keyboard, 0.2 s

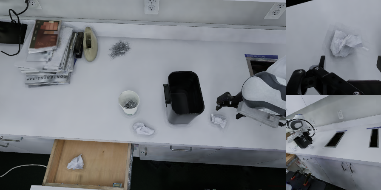R 349 713 278, -23 97 -7, -92 -20 34, 88. Camera 792, 0 89 45, 100 0 0

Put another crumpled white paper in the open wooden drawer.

> a3 f1 s2 i2 q8 l2
